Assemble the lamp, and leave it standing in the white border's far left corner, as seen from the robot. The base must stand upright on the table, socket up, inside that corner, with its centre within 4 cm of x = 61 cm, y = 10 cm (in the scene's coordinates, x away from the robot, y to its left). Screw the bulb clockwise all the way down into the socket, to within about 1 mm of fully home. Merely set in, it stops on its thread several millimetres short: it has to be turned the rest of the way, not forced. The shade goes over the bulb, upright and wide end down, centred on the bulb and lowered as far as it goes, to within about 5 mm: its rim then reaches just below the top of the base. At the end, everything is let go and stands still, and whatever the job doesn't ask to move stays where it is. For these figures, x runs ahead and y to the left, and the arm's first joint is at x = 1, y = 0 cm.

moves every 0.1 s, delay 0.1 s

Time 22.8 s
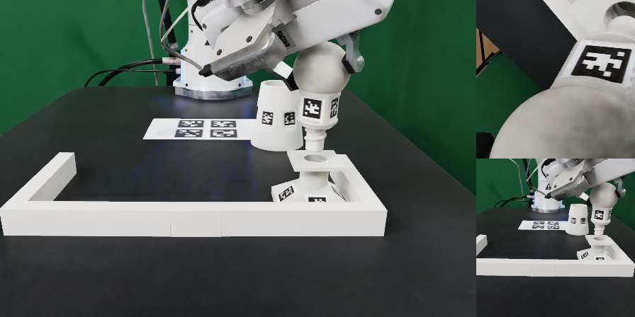C520 R522524370558580515432537564060e477415459

R501507499
R501506499
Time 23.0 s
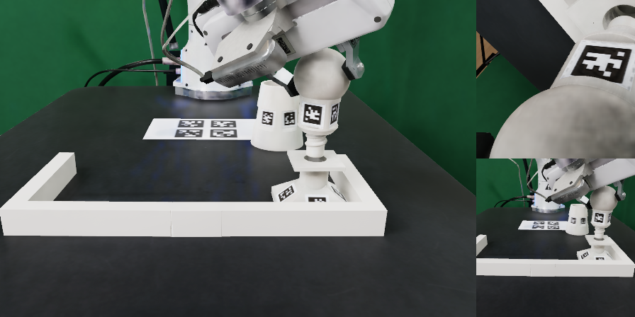C520 R522526370559580515433537564060e477416458

R501507499
R501507499
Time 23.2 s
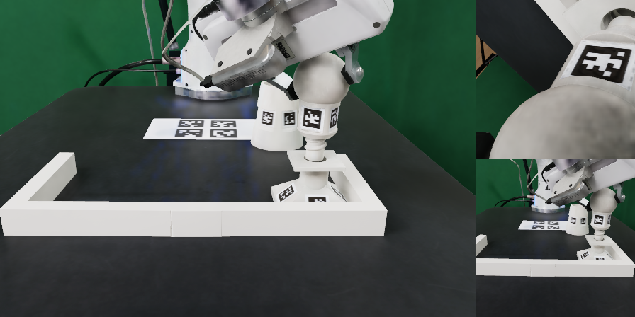C520 R522527370559580515433537564060e477416458

R501506498
R501506498
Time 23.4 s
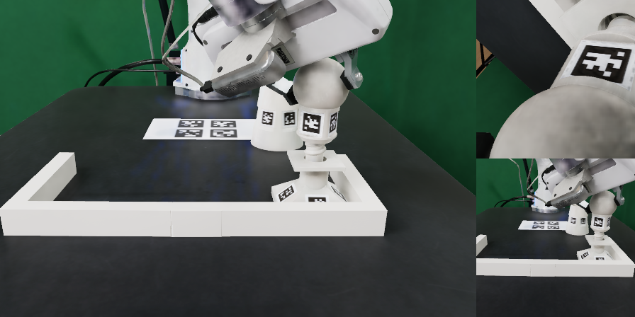C520 R522528370559580515433538564060e477417457

R501508498
R501508499
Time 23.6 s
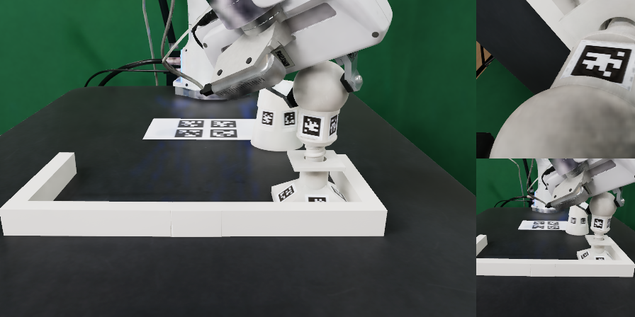C520 R522529370559580515433538564060e477418457

R501509500
R501508499
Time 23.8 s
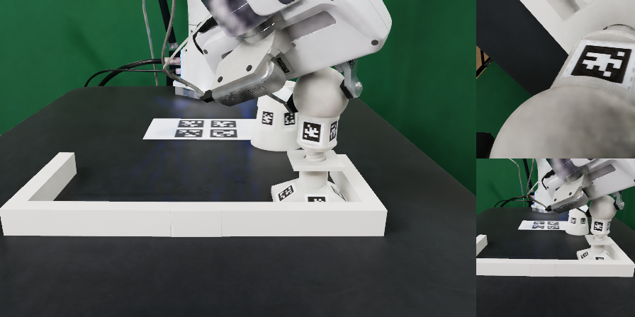C520 R522531370559579515433538564060e477418456

R501506499
R501504499
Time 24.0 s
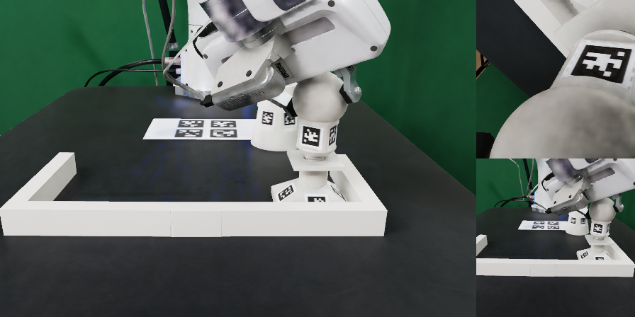C520 R522532370559579515433538564060e476419456

R501502499
R501502499
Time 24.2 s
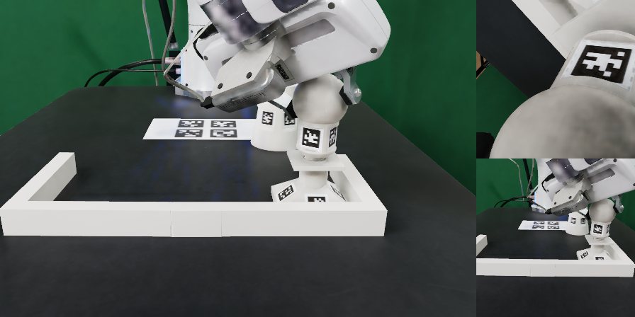C520 R522532370559579515433538564060e476419456

R501502499
R500502499
R500502499
R500500500
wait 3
R500500500500500500514
R500500500500500500509
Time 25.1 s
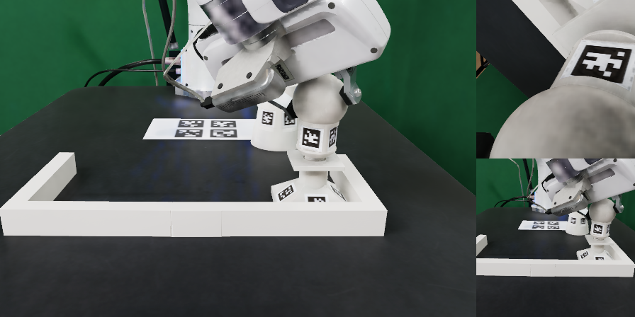C520 R522532370559579515433538564060e476419456

R500500500500500500506
hold
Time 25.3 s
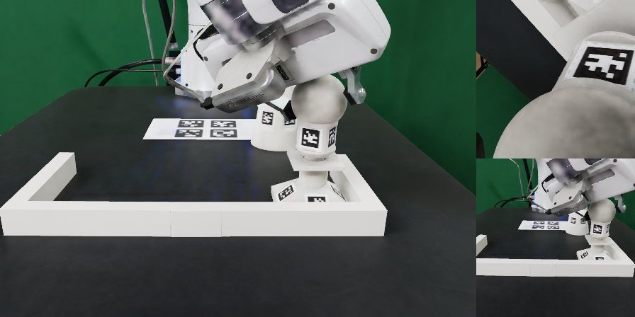C520 R522532370559580515433538564069e476419456

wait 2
R499500500491488507500
R498500500481477514500
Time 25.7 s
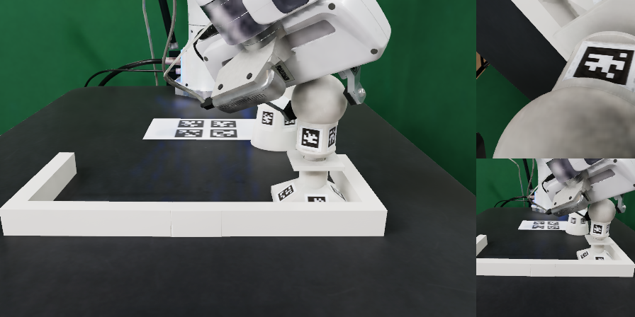C520 R521532370557581515430539560069e477419456

R501499501477467517500
R499501502477459516500
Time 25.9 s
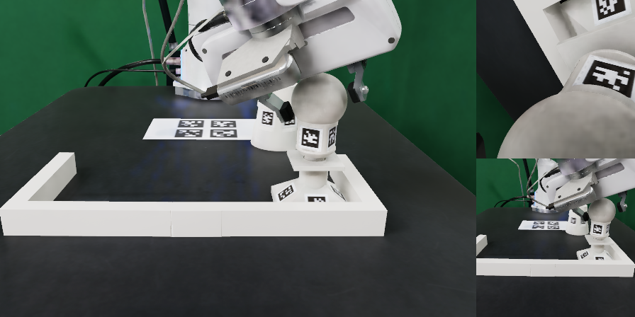C520 R522532369545589512415538536069e480417457

R494502499480457517500
R494502499482456518500
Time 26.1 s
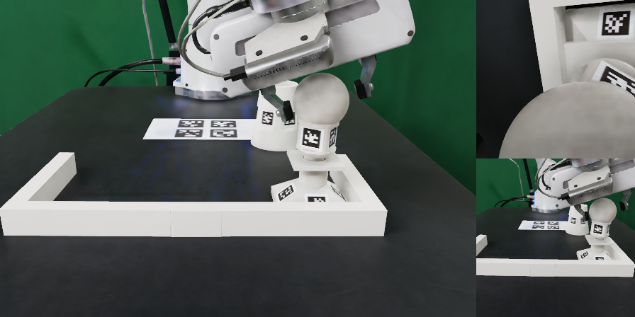C520 R522532369530595509405530500069e483415459

R498500501490475520500
R498500500494496521500
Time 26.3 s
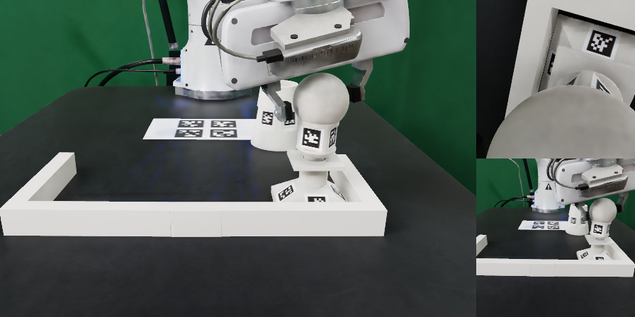C520 R521532369515599504406515470069e486414460

R497500498497501513485
R499500499499500504485
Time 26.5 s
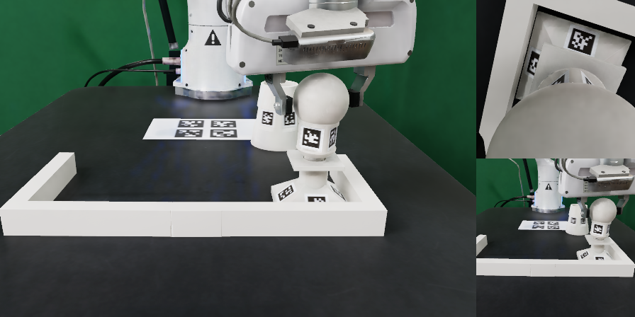C520 R521532370502600501405502468065e490413461

R495500499500500499493
R498500500500500500494
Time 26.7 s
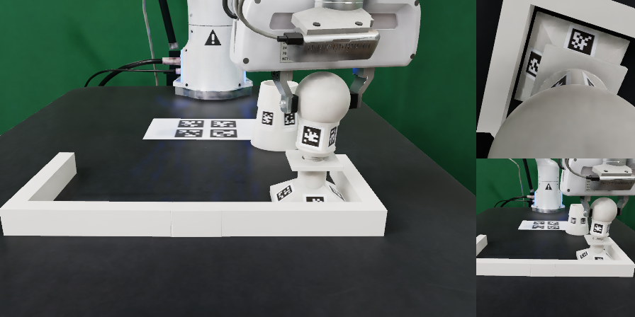C520 R520532369500600500405500468060e491413461

R502500501500500500494
R501499500500500500494
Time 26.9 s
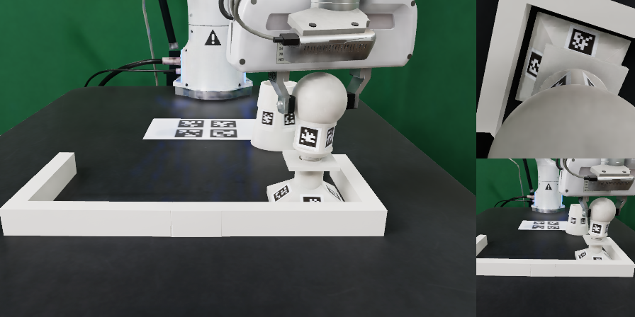C520 R520532369500600500405500468060e490413461

R499500500500524500504
R499501500500547500500
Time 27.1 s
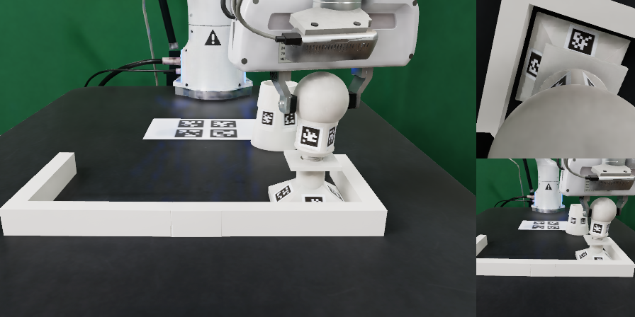C520 R520532369500600500403501476060e491413461

R501501500500552501500
R503501500500552500500
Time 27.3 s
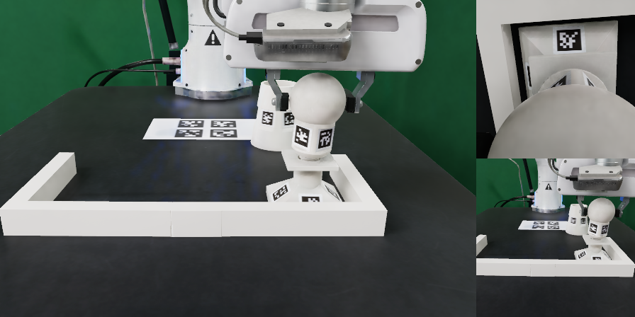C520 R520532369500600500401500515060e492413461

R501501500500552500500
R500501500499552501500
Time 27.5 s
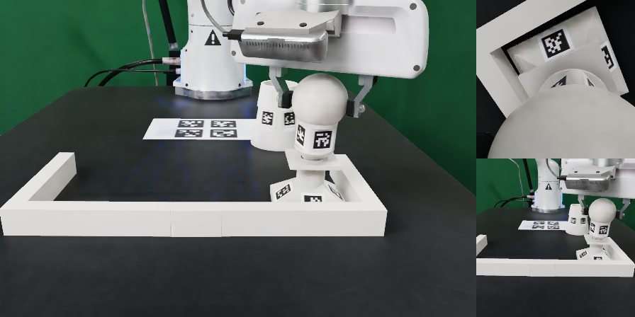C520 R520533369501600501415500553060e495413462

R501501500500552501500
R502501501500552501500
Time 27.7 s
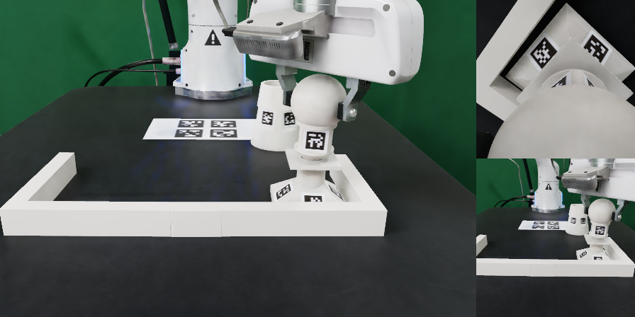C520 R520533369500600500443500582060e497413462

R500501500500552500500
R500501500499552501500
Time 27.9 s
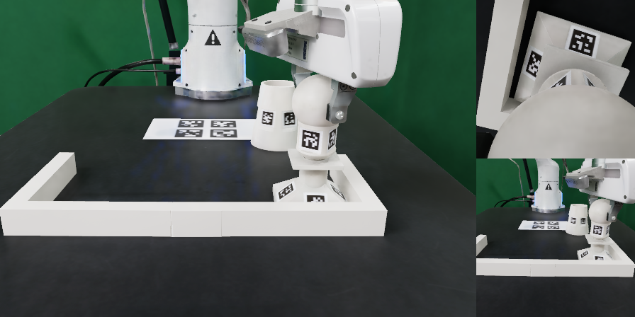C520 R520533369500600501481500598060e499413463

R501501500499551501500
R502501500500552501500
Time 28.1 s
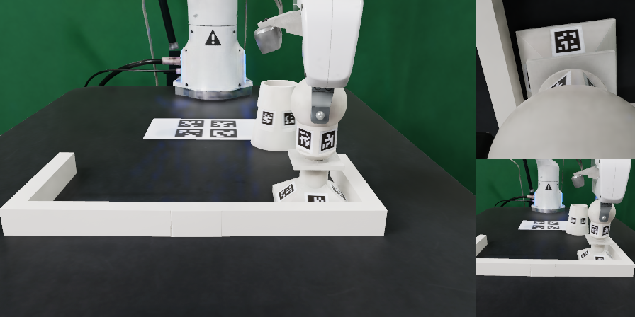C520 R520533369500600500521500598060e502413463

R501501500500552500500
R500501500500551500500
